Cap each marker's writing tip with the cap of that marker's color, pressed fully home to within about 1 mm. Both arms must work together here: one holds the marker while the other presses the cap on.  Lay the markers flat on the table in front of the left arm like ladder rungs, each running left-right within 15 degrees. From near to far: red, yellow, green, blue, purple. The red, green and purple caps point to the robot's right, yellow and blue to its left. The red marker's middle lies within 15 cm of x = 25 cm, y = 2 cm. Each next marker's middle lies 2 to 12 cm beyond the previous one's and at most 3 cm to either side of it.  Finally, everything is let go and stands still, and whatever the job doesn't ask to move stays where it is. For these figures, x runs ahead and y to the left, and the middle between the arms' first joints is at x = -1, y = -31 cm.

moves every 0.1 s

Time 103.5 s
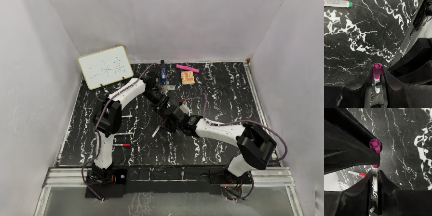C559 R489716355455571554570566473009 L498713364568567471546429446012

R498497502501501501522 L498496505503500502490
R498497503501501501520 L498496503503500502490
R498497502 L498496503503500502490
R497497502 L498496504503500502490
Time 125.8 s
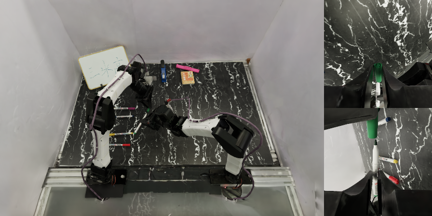C559 R465715360431551552547586478009 L476714381551586494579450464012

hold
R501499501
R500499501
R500498501
R500497500
R500497500
R500497500
R500497500
R500497500
R500497500
R500497500
R500497500
R500497500
R499497500
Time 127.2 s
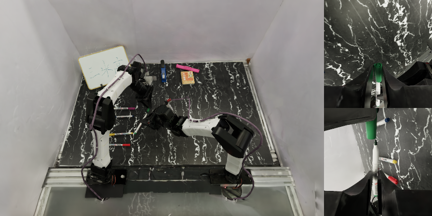C559 R465715360431552551547585478009 L476714381551586494579450464012

R499497501
R499496501
R499496501
R499496501
R499496501
R499496501
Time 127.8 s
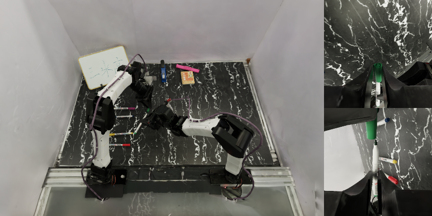C559 R465715360431552551547585478009 L476714381551586494579450464012

R499497501
R500498500
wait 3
R500499500
hold
R500498500
R500497500
R500498500
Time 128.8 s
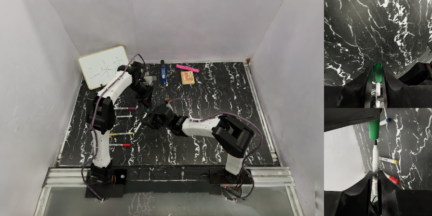C559 R465714360431551552547585478009 L476714381551586494579450464012

hold
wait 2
R501499502
R502499504
R504499507500502500492
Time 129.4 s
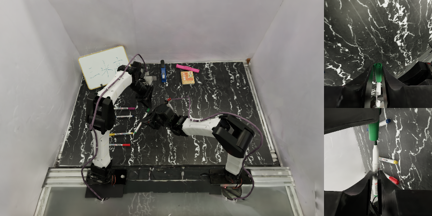C559 R465714360432551552547585478009 L476714381551586494579450464012

R505498509
R505498511
R506499514500499500492
R504500511
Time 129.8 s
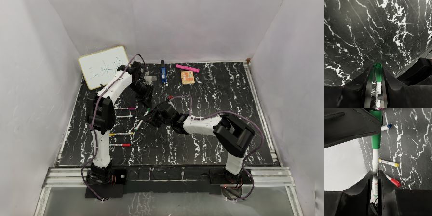C559 R467713364431551552546586477009 L476714381552585494578449464012

R502502506
R500503502 L498502500
R499503501 L498502500
R499503501 L498502500
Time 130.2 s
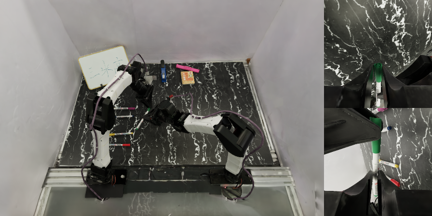C559 R468713365431551552546586477009 L476713381553585494578449464012

R499503501 L498502500
R499503501 L498502500
R499503502 L498502500
R499503501 L498502500
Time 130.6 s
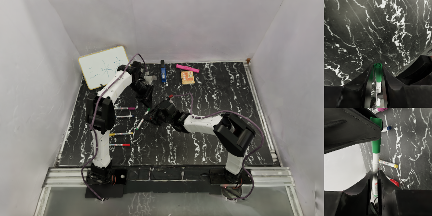C559 R468713365431551551547586478009 L476714381552585493578449464012

R499503501 L498502500
R499502501 L499502500
R499502501 L499502500
R499502501
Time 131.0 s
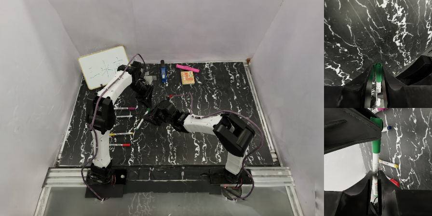C559 R467713365431551551547585478009 L476714381552585494579450464012

R500502501
hold
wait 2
R507500513501503500492 L498501493497501501490
R513499525502506499492 L496502486494501502490
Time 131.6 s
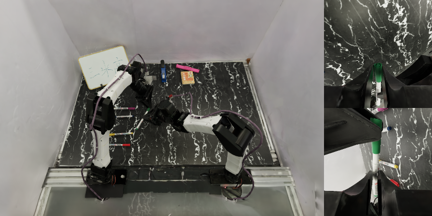C559 R467713366431551552546586478009 L476714381551586494579450464012

R522498538506510498492 L493502475489501504490
R527496546508513496492 L490503464484501506490
R533493553508519497492 L485503453478499508490
R538490561507526499492 L481502443472497511490
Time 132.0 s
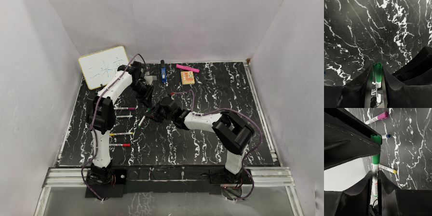C559 R469714369431551552547586479009 L476714381552585494578450463012

R541488563508528498492 L480501437470500511490
R545487569511530497492 L478498430468503511490
R545487568511529497492 L478498430468501511490
R545487568511529497492 L477498431467500512490
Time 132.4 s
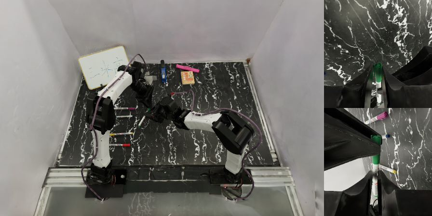C559 R469714369431551551547586478009 L476714381552585494578450462012

R545486567511529497492 L477498431467499512490
R545486568511530497492 L477498431467499512490
R545486568512530497492 L477497431467499512490
R545486568512530497492 L477497431467499512490
R545485568512530497492 L478497431467500512490
R545485568512530497492 L478497431467500512490
R545485568512530497492 L478497431467500512490
R545485568512530497492 L477497431467499512490
R532488549508522498492 L483497449475499509490
R520492530505514499492 L489497467484499506490
R508495512502506499492 L495497484492499503490
R497498494499499500492 L500498501500499500490
R498498495499500500522 L500498501
R499498497500500500522 L500498500
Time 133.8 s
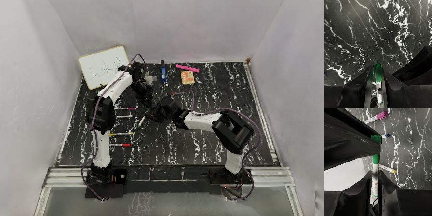C559 R469714369431551551547586478019 L476715381551586494579451462012

R499498498500500500520 L500498499
R499498497 L501497498
R499498497 L502496498
R499498498 L503496498
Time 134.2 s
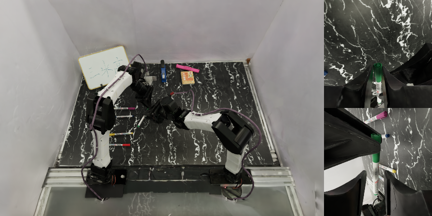C559 R469714369431551551547586478030 L475715381549587494579452462012

R499498498 L503496498
R501496497 L503496499
R503495496 L504496500
R518487491500500500530 L502497500500501498490
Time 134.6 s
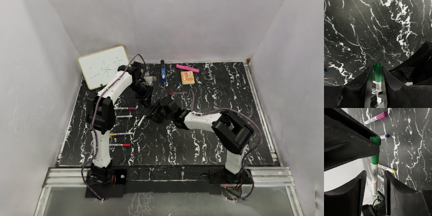C559 R469714369431551551547586478034 L475715381549587494579452462012

R533480486499500500530 L501499499501503499490
R556474483499500500522 L492504493506516503490
R575475485 L484509488512530507490
R574487488497499497500 L473515482519547512490
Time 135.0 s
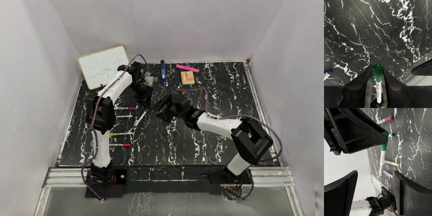C559 R484701369431546556542588480060 L473715381547588492574456450012

R564500486496497496500 L464519477525558516490
R539513483494494495500 L459521471527566519490
R521522480493493495500 L456518473530570520490
R509523481493493495500 L457516482529561516490
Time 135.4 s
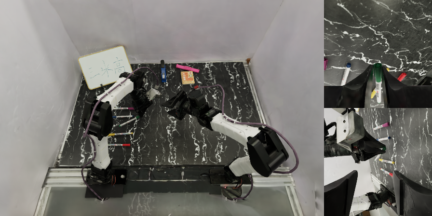C559 R496698369432546557543588480060 L462721370528595489538478410012

R505520483494495496500 L458518488526552513490
R505518485494496497500 L459519492519535509490
R505516487495497497500 L461521493514522506490
R505516487495497498500 L469523496510513504490
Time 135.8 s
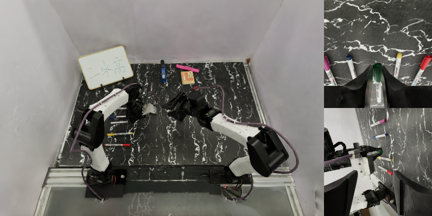C559 R497700367431548554545587479060 L452726363519598494506493400012

R504514489496497498500 L472524497507507503490
R503507493497498499500 L483524501506504502490
R501501498 L490524502505503502490
R501498500 L494520503505502502490
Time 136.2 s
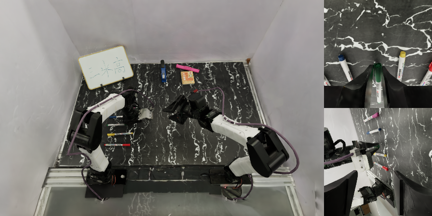C559 R498703365431552551547585477060 L448732363518598497502496400012

R500498501 L494517503504502502490
R500498501 L494515502503501502490
L493513500501501503490
L493512498500501503528
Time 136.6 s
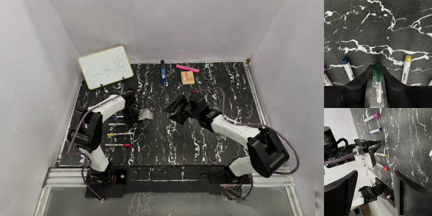C559 R498703365431551551547585477060 L448734364519598500501499400012

L492511496500501503528
L492511496499500503526
L492511496499500503500
L492511495499500503500
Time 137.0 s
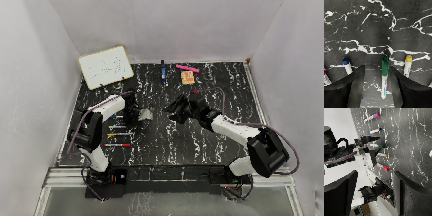C559 R498703365431551551547585477060 L448734364519598500501500400039

L493510495499500503500
L495507497
L498503500
hold
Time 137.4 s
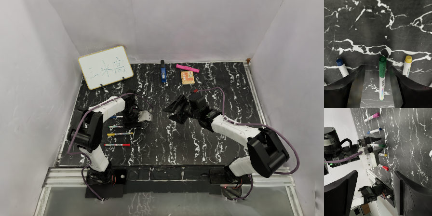C559 R498703365431551551547585477060 L446736363517599499501499400039

L500492500
L500484499
L500469499
L500454500
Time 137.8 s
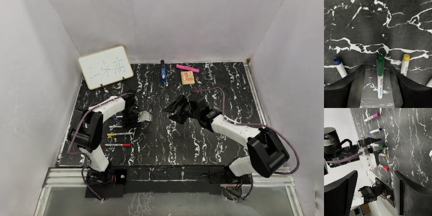C559 R498703365431551551547585477060 L446735362516599497501497400039

L502443503502500499520
L501439502502500499520
L500449497501500500515
L499460494
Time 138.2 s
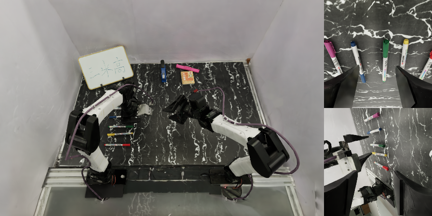C559 R498703365431551551547585477060 L447722365516599500501500400060

L498473492
L499480493
L500482496
L501483498
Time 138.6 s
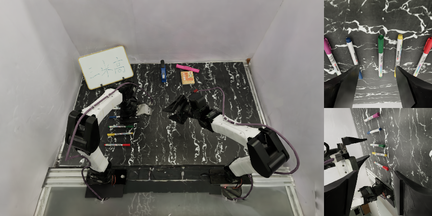C559 R498703365431551551547585477060 L446720363515599497501497400060

L502483500503500498500
L502483501503500498500
L502484501503500498500
L502488501
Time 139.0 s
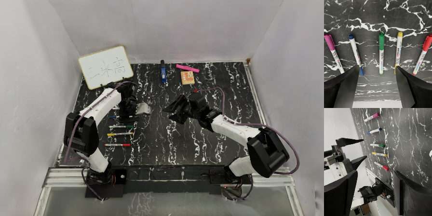C559 R498703365431551551547585477060 L446716364516599500501500400060

L501496499
L501501498
L501503499
L502502500
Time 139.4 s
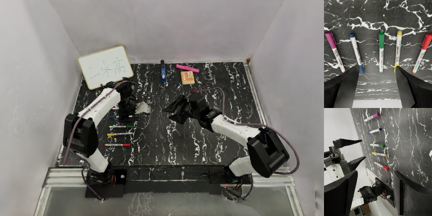C559 R498703365431551551547585477060 L446715363516599500501500400060

L502502500
L502502500
L501502500
L502502500
L501502500
L501502500
L501502500
L501502500
L500502500
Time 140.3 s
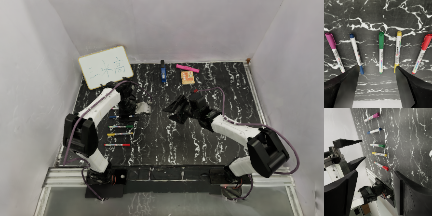C559 R498703365431551551547585477060 L446715363517599500501500400060

L500502500
L500502500
hold
hold
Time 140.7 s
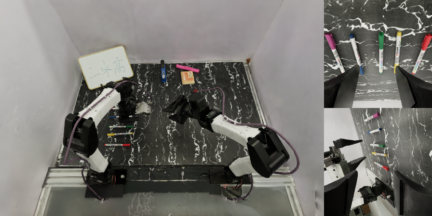C559 R498703365431551551547585477060 L446716363516599499501499400060

hold
hold
hold
hold
